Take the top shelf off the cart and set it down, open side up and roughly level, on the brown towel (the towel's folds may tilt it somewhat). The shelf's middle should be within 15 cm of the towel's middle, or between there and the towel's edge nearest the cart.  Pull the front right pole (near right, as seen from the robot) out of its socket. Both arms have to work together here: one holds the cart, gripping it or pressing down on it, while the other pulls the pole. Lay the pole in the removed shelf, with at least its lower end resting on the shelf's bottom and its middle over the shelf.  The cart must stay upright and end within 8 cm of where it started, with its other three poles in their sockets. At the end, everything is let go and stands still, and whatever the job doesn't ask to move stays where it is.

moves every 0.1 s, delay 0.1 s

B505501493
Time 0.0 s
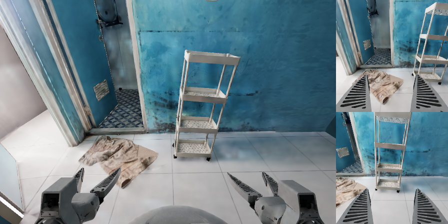C532 R570614328495537593600502505118e554562167 L441607330500532595600502500119e441560164 E500533

B510503490
B514504487
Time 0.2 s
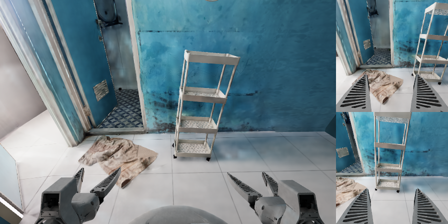C532 R571614328495537593600502504118e553562167 L441607330500532595600502499119e440560165 E500533

B518506485
B520507485
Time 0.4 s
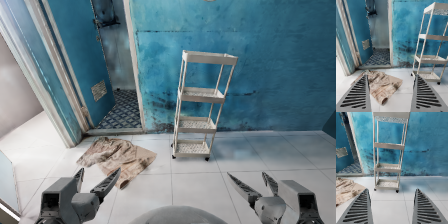C532 R571614328496537593600502504118e553562167 L441607331501532595600502499119e440560166 E500533

B521508484
B521508484
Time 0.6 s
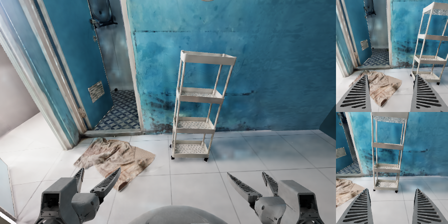C531 R569612329495537593600502505118e552559168 L439604331500532595600502499119e439558166 E500533

B521508484
B521508485
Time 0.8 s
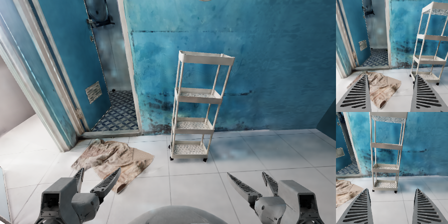C530 R572612330494537593600502506118e557560168 L443605330499532595600502500119e444559165 E500533

B521508485
B521508485
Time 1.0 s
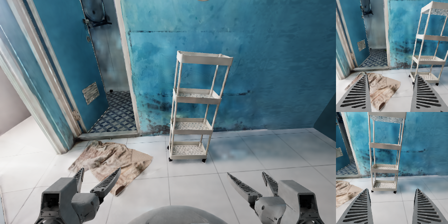C531 R568614327495537593600502504118e551562166 L439607330500532595600502499119e438560164 E500533

B521508484
B521508484
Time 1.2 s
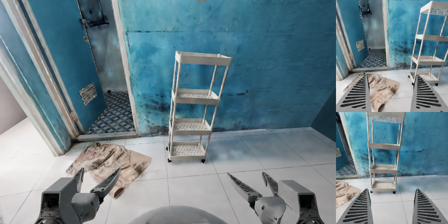C531 R573619330495537593600502505118e557567168 L444612331500532595600502500119e444565166 E500533

B521508484
B521508485
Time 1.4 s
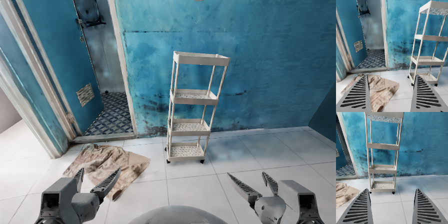C531 R573611329496537593600502504118e554559168 L443604332501532595600502499119e441557167 E500533

B521508485
B521508485
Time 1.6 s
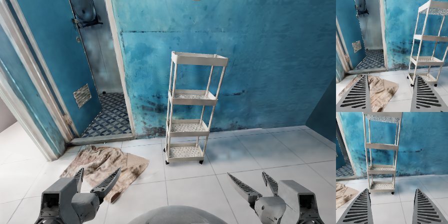C531 R573611331494537593600502505118e558559170 L444604332499532595600502500119e445557167 E500533

B521508484
B521508484
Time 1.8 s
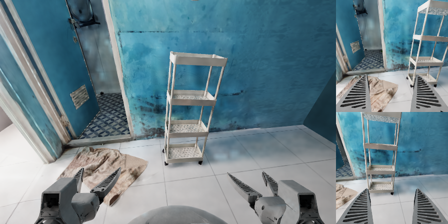C531 R571612328493537592600502507118e557560167 L442605327498532595600502502119e445558162 E500533

B521508484
B521508485
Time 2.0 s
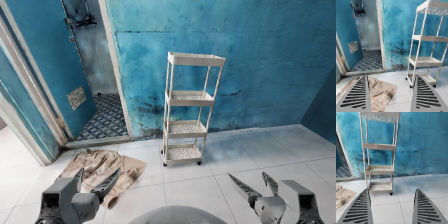C532 R569615328495537593600502505118e552563166 L440608330500532595600502499119e439561164 E500533

B521508485
B521508485
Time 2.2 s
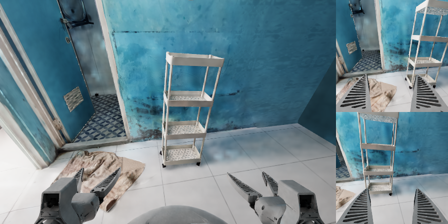C532 R572615327494537593600502506118e557563165 L443608327499532595600502501119e444562162 E500533

B521508485
B521508485
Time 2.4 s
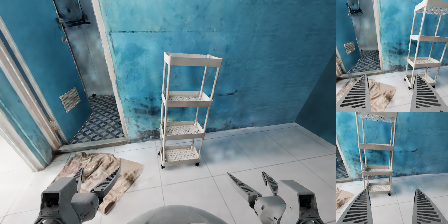C532 R569612332495537593600502504118e551560171 L440605335500532595600502499119e439559169 E500533

B521508485
B521508484
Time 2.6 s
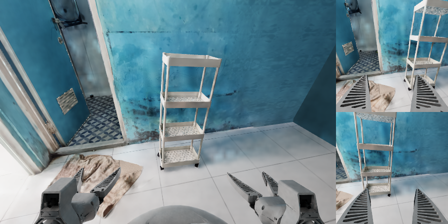C532 R569614329494537593600502506118e554562168 L440607329499532595600502501119e441561164 E500533

B521509484
B521509484
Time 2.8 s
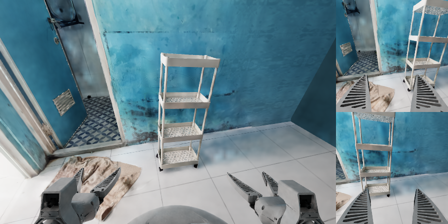C531 R569613326495537593600502505118e553560164 L440605327500532595600502500119e440559162 E500533

B520509485
B520508485
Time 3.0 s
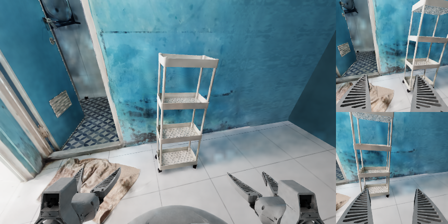C531 R570615328494537593600502506118e555563166 L441608328499532595600502500119e442561163 E500533

B520508485
B521508484
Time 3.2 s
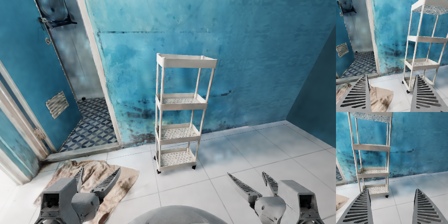C531 R571614328495537593600502505118e555562166 L442607329499532595600502500119e442560164 E500533

B521508484
B521508484
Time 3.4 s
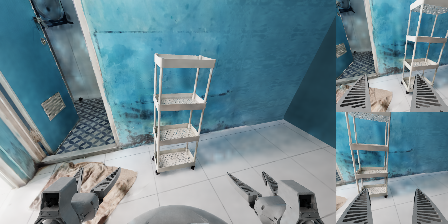C531 R570614326496537593600502504118e552562165 L441607329501532595600502499119e439560164 E500533

B521508485
B521508485
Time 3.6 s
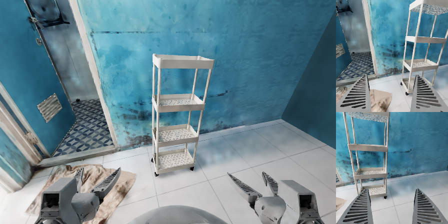C531 R569614330495537593600502504118e552561168 L439606332500532595600502499119e439560166 E500533

B521509485
B521509485
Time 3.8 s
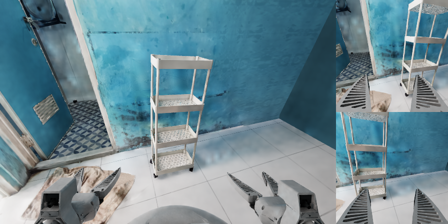C531 R569613327495537593600502504118e551561165 L439606329500532595600502499119e438560164 E500533

B520509484
B520509484
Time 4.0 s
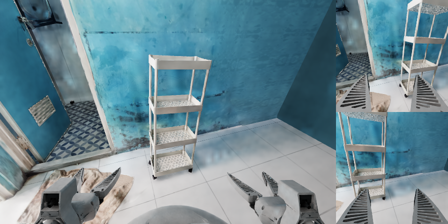C531 R569613331494537593600502505118e554561169 L440606331499532595600502500119e441559166 E500533

B520508484
B520508485
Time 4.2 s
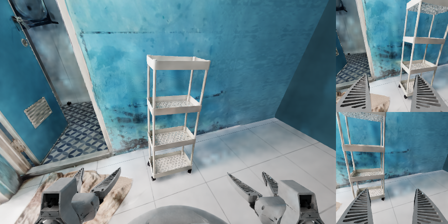C531 R569614329495537593600502505118e553562167 L440607330499532595600502500119e440561165 E500533

B521508485
B521508485
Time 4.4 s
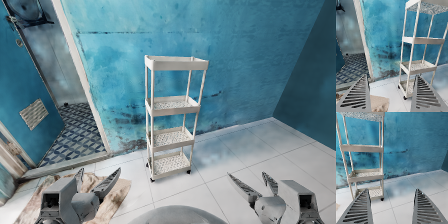C531 R566614328495537593600502505118e551562167 L437607329499532595600502500119e438560164 E500533

B521508485
B521508484
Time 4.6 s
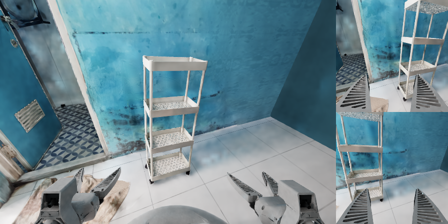C531 R566614329494537593600502505118e550561168 L436606330499532595600502500119e437560165 E500533

B521508485
B521508485
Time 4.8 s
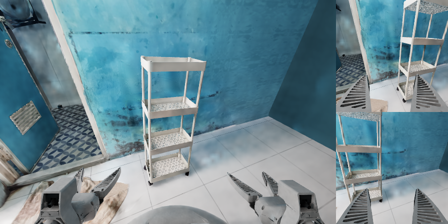C531 R572614325494537593600502506118e557562163 L443607325499532595600502500119e444560160 E500533

B521508484
B521507484
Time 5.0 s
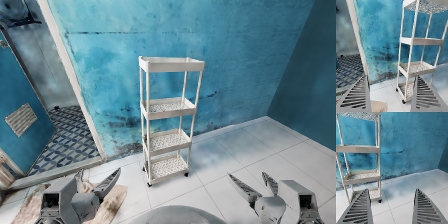C531 R571612328494537593600502505118e555560167 L441605329499532595600502500119e442558164 E500533

B521507484
B521507485
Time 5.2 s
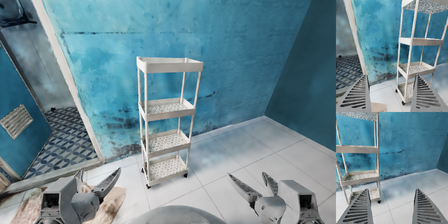C531 R569613328495537593600502505118e552561166 L440606329500532595600502500119e439560164 E500533

B521507485
B521506485
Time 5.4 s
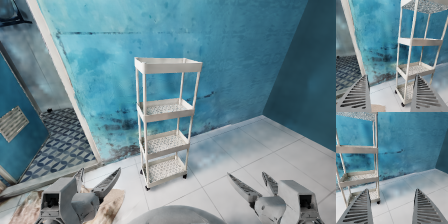C531 R571614331495537593600502505118e554562170 L441607333500532595600502500119e441561168 E500533

B521506484
B521506484
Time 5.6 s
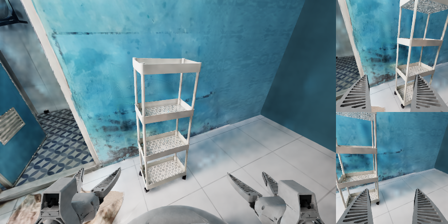C531 R569612329495537593600502505118e553560167 L440605330500532595600502500119e440559165 E500533

B521506484
B522506485
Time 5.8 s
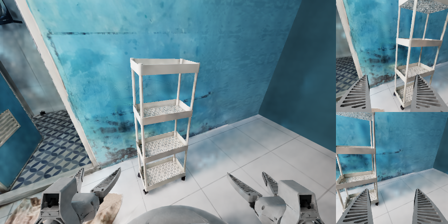C532 R568615328496537593600502503118e549562167 L439607331501532595600502498119e436561166 E500533

B522506485
B522505485
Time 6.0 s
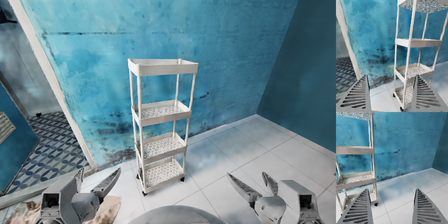C531 R565614329496537593600502504118e547562168 L435607332501532595600502499119e434560167 E500533

B522505485
B522505484
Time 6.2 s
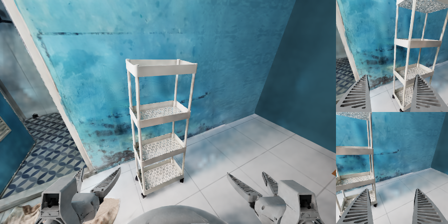C531 R571613332495537593600502504118e553561170 L441606334500532595600502499119e440560168 E500533

B517504489
B512503493
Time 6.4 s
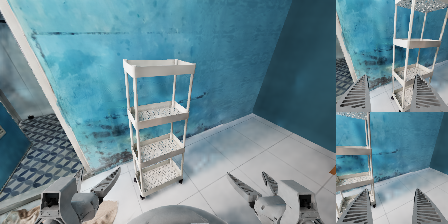C532 R568614331493537592600502507118e554562170 L438607330498532595600502502119e442560165 E500533

B508501497
hold
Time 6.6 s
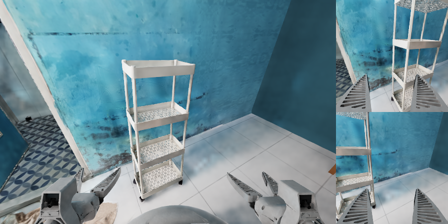C532 R567614331493537592600502507118e555562170 L438607330497532595600502502119e442560164 E500533

hold
hold
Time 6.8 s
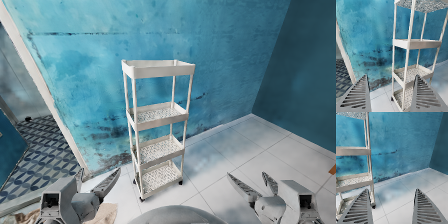C531 R569613326495537593600502505118e553560164 L439605327499532595600502500119e439560162 E500533

hold
L505495513500505500493
L509489526500510501493
L521479539501518501489
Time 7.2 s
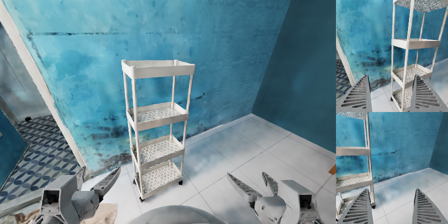C531 R569613326495537593600502505118e553560164 L440605329503532595600502496113e437563164 E500533

L530473544502525500492
L538464544502529500488
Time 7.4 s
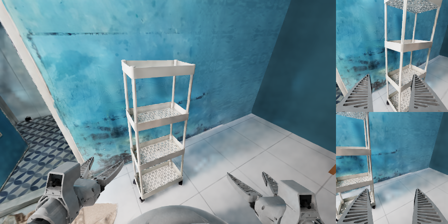C531 R569613326495537593600502505118e553560164 L446600338522532592597502477103e427576175 E500533

L541459543501530500493
L544451539501529501489
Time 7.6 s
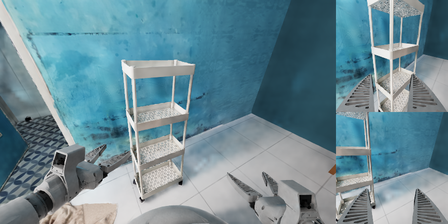C531 R569613326495537593600502505118e553560164 L455594346541532585590500456095e415585192 E500533

L543446536501528501492e434502612
L542443530499526502488e442481611
